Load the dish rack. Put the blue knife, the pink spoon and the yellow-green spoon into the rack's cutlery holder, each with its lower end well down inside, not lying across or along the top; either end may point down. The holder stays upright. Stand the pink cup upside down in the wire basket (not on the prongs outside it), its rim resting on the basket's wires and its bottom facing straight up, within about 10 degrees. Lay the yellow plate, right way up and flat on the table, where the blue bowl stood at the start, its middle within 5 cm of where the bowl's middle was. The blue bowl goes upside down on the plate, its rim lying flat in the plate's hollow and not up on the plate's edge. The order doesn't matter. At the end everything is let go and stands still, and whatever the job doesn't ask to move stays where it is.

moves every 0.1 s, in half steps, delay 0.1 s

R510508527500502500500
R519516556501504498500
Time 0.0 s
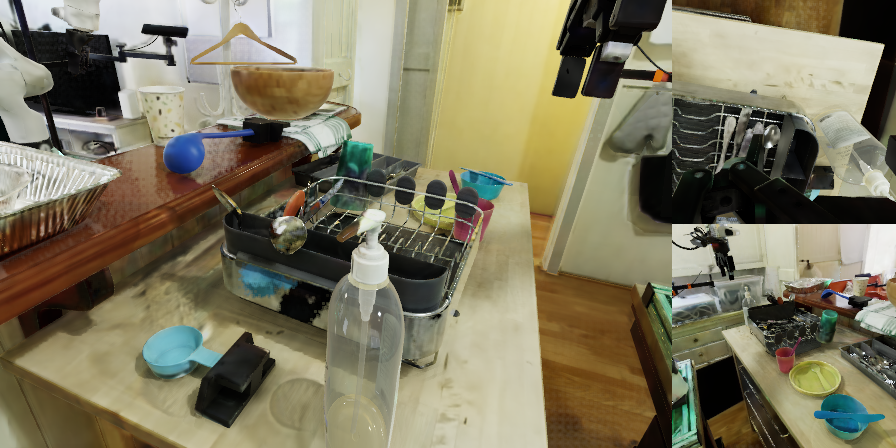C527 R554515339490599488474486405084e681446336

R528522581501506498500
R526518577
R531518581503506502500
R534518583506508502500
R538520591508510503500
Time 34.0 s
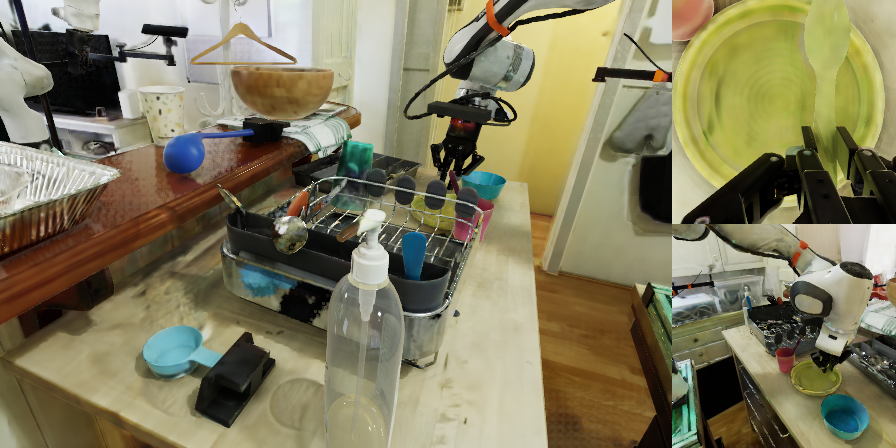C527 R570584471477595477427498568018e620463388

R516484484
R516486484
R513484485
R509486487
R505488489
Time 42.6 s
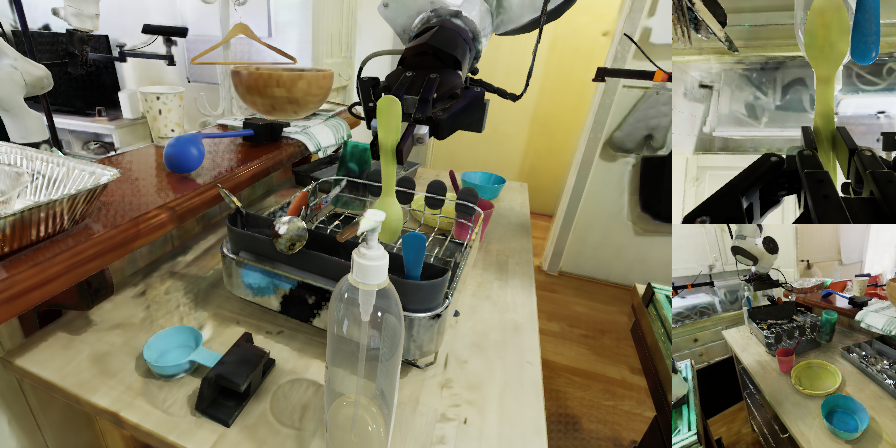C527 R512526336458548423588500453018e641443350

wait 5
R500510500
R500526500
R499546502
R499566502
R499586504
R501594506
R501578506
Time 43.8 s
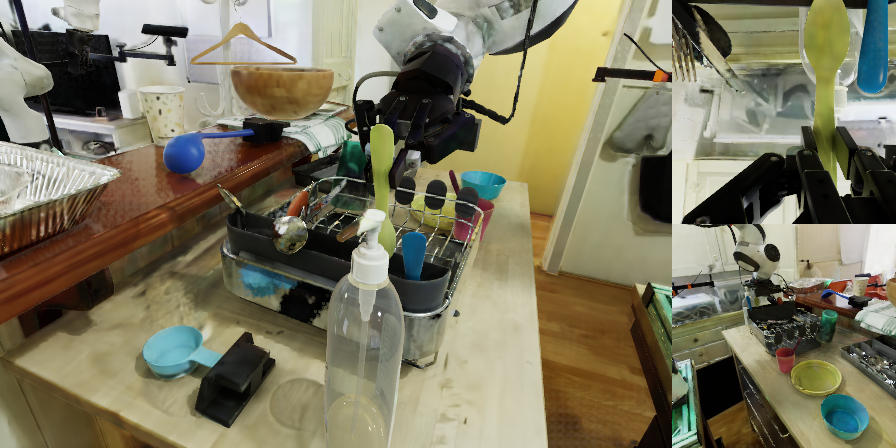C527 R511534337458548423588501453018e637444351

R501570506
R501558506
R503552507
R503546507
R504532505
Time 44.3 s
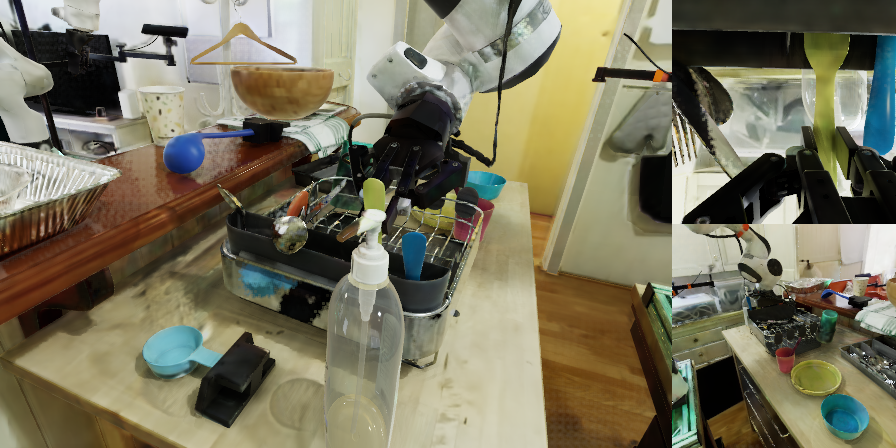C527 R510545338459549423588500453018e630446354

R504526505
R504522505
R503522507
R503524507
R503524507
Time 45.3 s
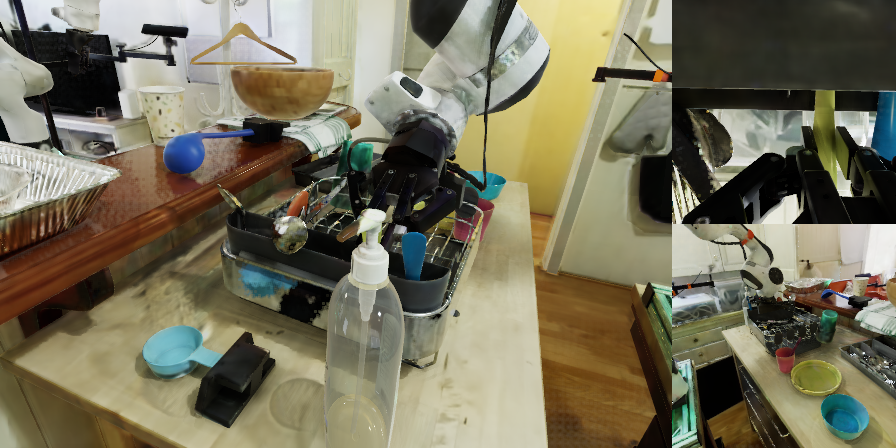C527 R510553338459549423588500453021e626448355

R501504506500500500511
R501504506
R501504506
R502502504
R502502504
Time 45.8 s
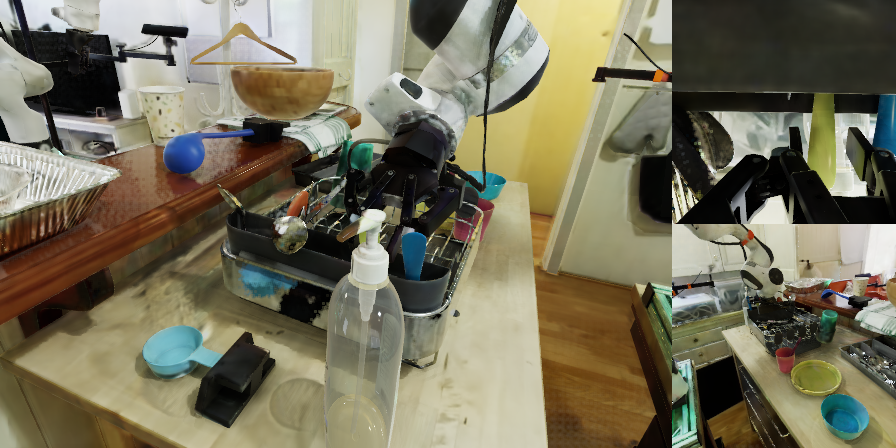C527 R510553338459549423588500452035e625448355

R502502504
hold
hold
hold
hold
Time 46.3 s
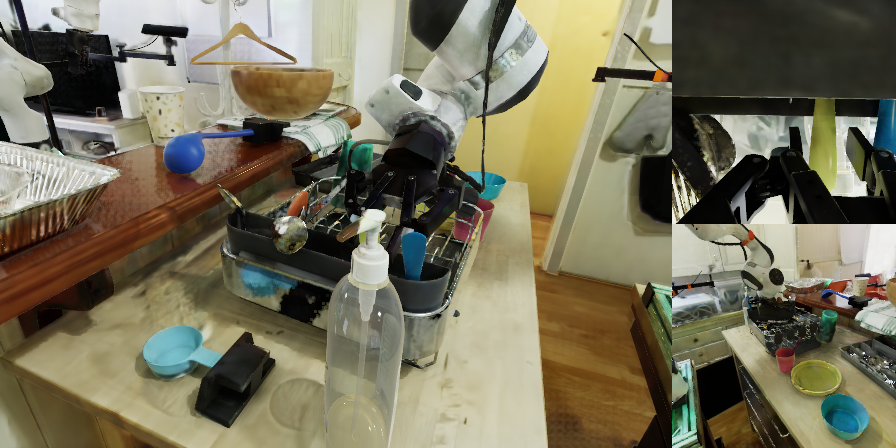C527 R510554339458549423588500452035e626448356

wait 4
R511484515
R520468534
R530454548
R537442555
R548444564499506487500
R556452569497512476500
R556464562496514470500
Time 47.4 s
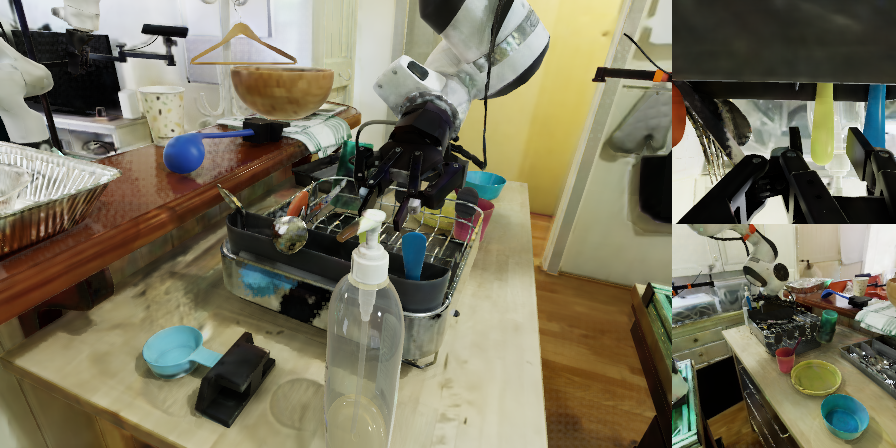C527 R514548349458549424587499451035e629447357

R557472558497518463500
R558480553497522456500
R557484551498528452500
R557484551497530449500
R556486552499532450500
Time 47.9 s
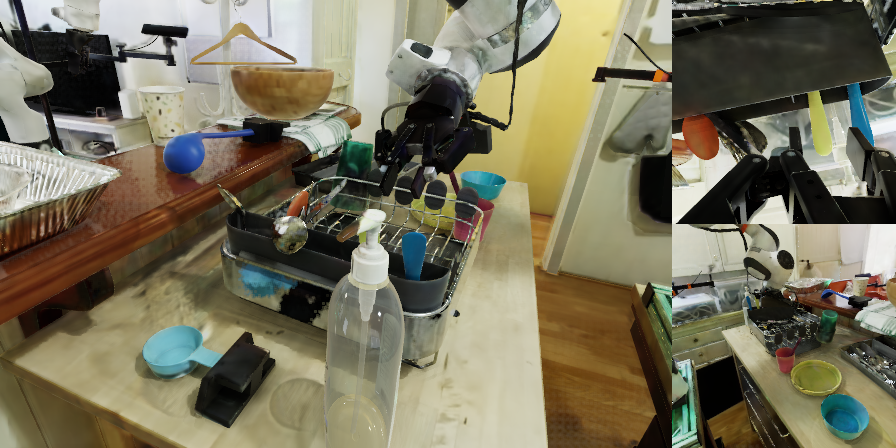C527 R521545362460557428578479441035e635445357

R558488553499534450500
R557490555500536451500
R555490557500538451500
R555490557502540452505
R553490557502540452505
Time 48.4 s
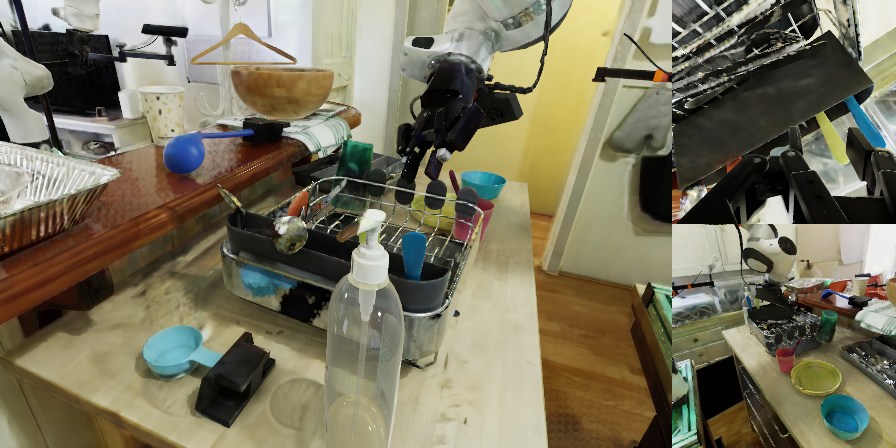C527 R530545374465568435555459427036e640444356

R550492558502542455506
R549492559504542456500
R548492561506544457500
R546492562507546459500
R544492563507546459500
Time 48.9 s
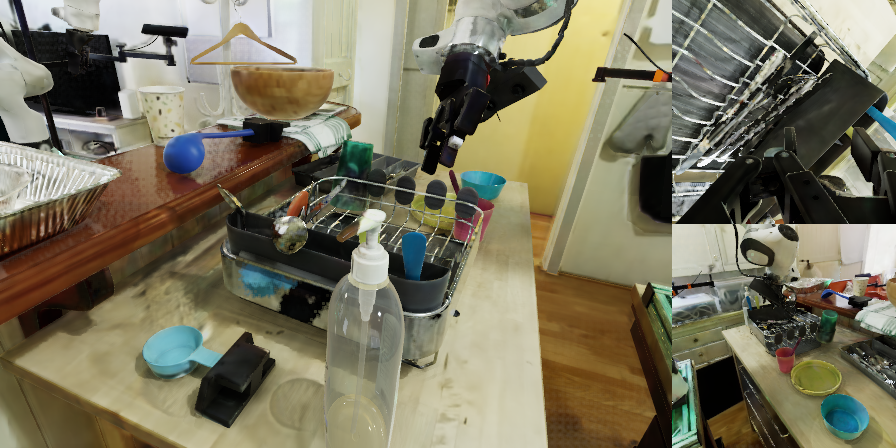C527 R539545385471577444523448417042e644443355

R542492565508548461500
R541492566509548463500
R541494566509550463500
R540494565510550465500
R540494565512550466500
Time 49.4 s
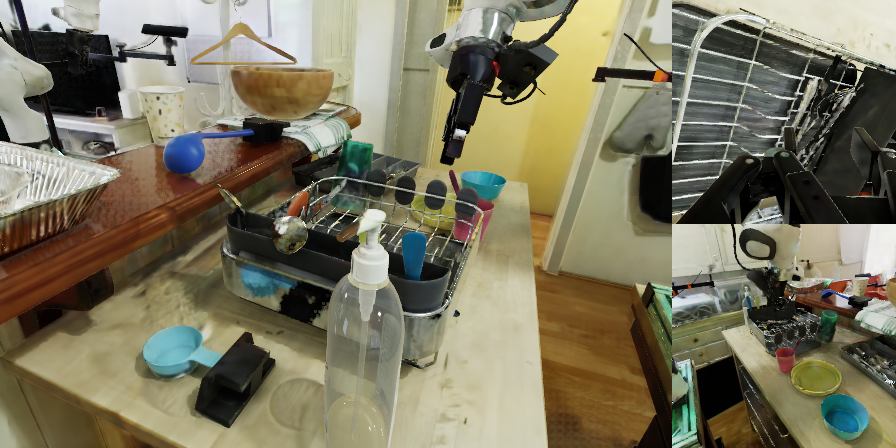C527 R547545397477585453487450415042e646443355

R540494565513552468500
R541494566512552469500
R541494566514554470500
R541494566514554470500
R540496565514554473500
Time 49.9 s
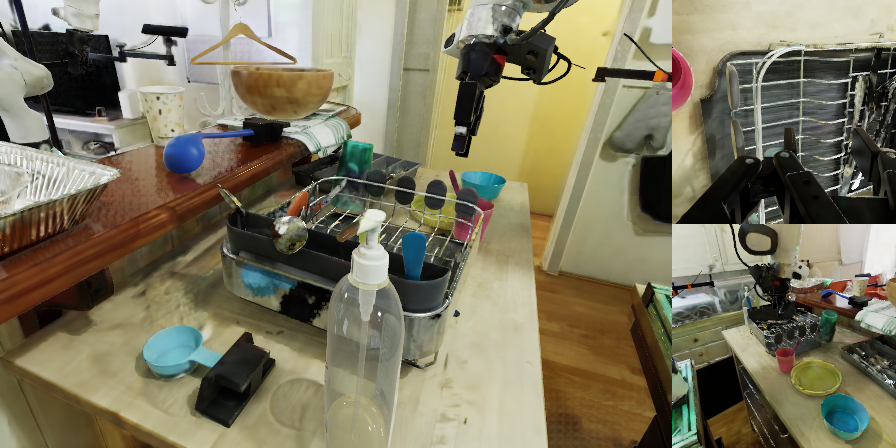C527 R555546410482592464453460421042e647442354

R540496565516554474500
R540496565516554474500
R540496565517556476500
R538498564518556478500
R538498564518556481500
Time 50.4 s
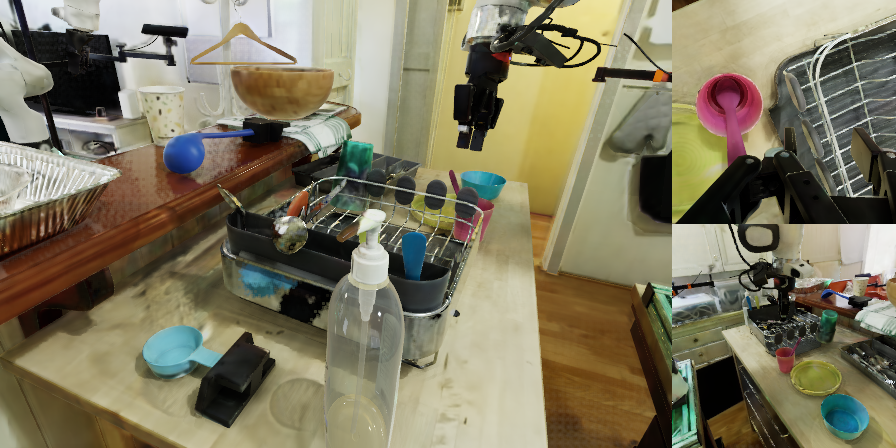C527 R563547422489596476425476439042e648442355

R536502563518556481500
R538504561520556482500
R526504543515540486500
R521508537515538489500
R517512534514536490500
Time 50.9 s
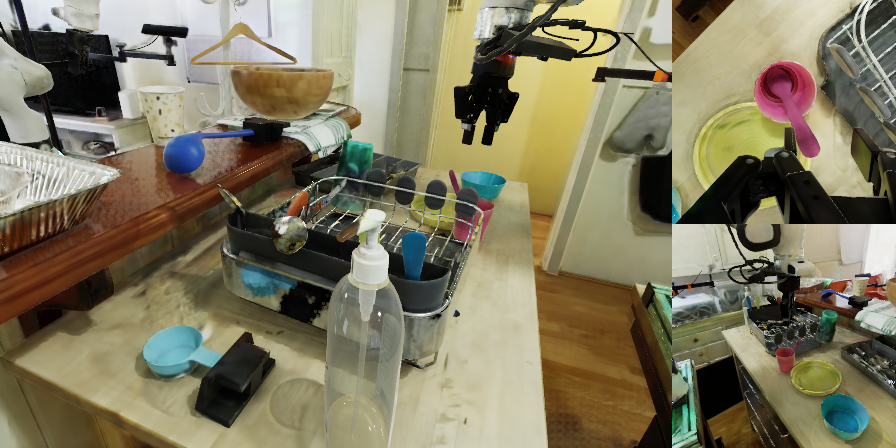C527 R570548433494599487408490463042e648442355

R517516534514534490500
R513514524512526494500
R511516520511522495500
R508516516511520495500
R508514516511520495500
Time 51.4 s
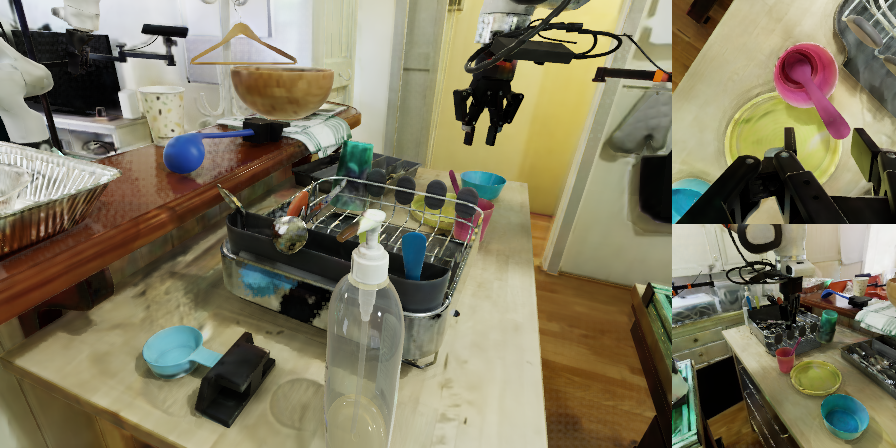C527 R573550438497600493403496478042e648443356

R508514513511520495500
R508514513511520495500
R508514513510518497500
R506512512510516497500
R503510507508512499500
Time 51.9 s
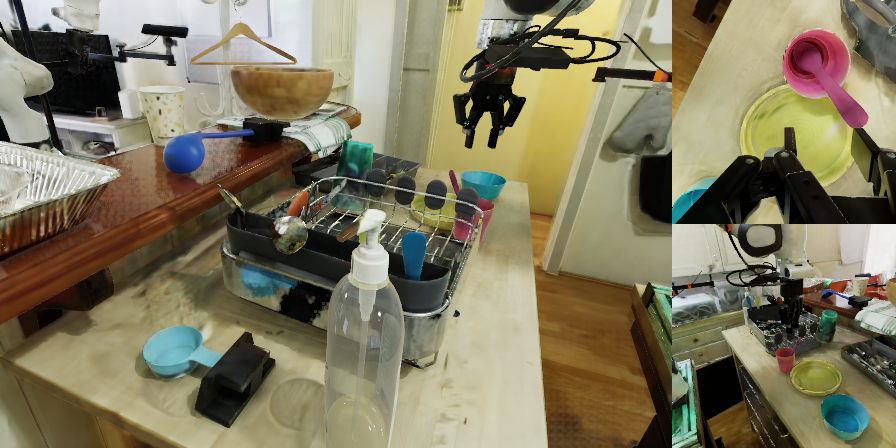C527 R575552441499600497401499488042e647443356

R500506503507508497500
R497504500506506499500
R497502500506504499500
R497502500506504499500
hold
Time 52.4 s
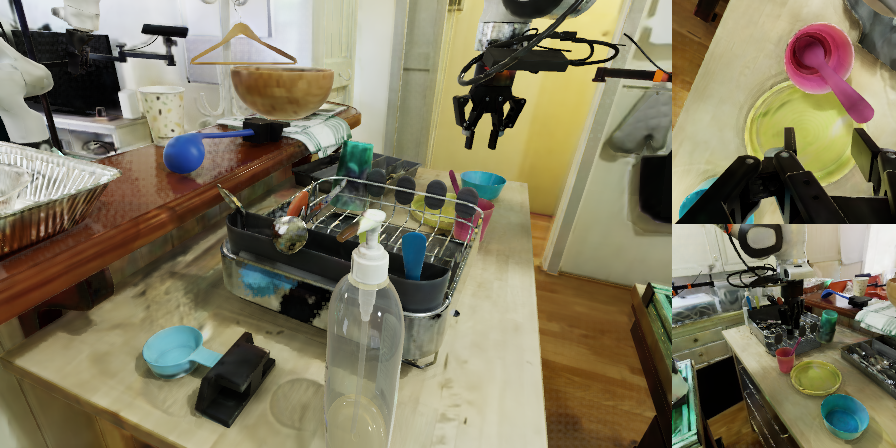C527 R575552442500600498400500491042e647443357

hold
hold
hold
R503498500
R501496498
